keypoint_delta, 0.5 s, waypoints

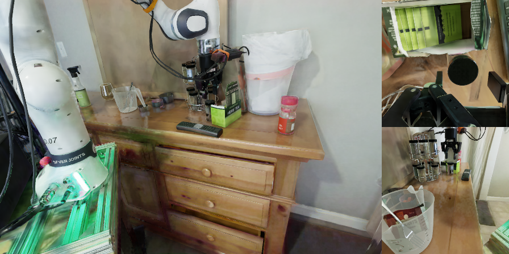R 58 240 767, -3 100 2, -75 0 -67, 60. Camera 360, -4 45 89, 100 10 0

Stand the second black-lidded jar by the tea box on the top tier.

R499550501497501497503500504
